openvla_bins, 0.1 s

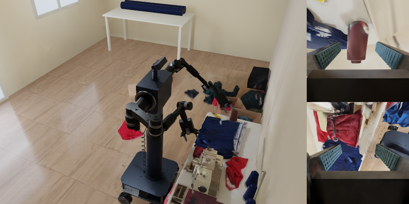R 310 304 2007, 34 81 49, -93 19 32, 82. L 759 93 2476, 49 82 -29, 82 -33 47, 83. Camera 1574, 0 -82 -57

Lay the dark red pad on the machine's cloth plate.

done
